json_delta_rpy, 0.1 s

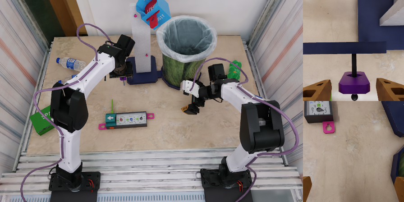R 327 -156 108, 20 70 -69, 98 -14 14, 92. L 440 122 146, 37 4 -93, 9 -100 -1, 45. Camera -168 -5 967, 49 0 -87, -2 -100 -1

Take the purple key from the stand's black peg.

{"left": {"position": {"x": 0.2, "y": 0.1, "z": 0.9}, "rotation": {"roll": -0.1, "pitch": -0.1, "yaw": 0.0}}}
